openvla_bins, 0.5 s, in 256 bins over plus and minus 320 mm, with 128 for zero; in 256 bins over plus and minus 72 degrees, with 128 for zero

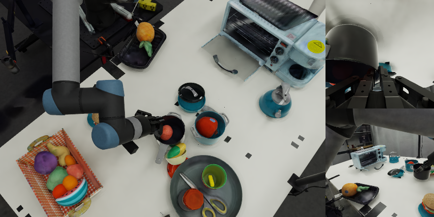R -14 46 970, 52 -11 84, -68 -65 34, 8. Camera 971, 0 -46 -89

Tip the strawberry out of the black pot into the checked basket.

103 128 101 118 120 151 1
